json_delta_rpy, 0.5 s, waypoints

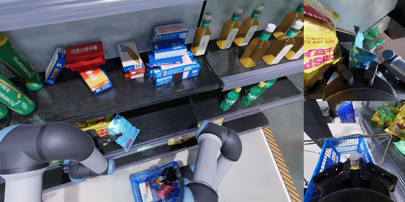R 298 -127 259, 8 76 -64, 99 -11 0, 25. L 544 84 723, 30 -86 -42, -44 -51 74, 74. Camera 159 -6 1631, 51 -15 -85, -28 -96 0

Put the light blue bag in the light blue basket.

{"right": {"position": {"x": 3.1, "y": 27.4, "z": -81.9}, "rotation": {"roll": -0.1, "pitch": -0.1, "yaw": -0.1}, "grip": 0.00}, "left": {"position": {"x": 2.1, "y": -5.4, "z": -4.4}, "rotation": {"roll": 0.0, "pitch": -0.4, "yaw": -0.4}, "grip": 0.54}}
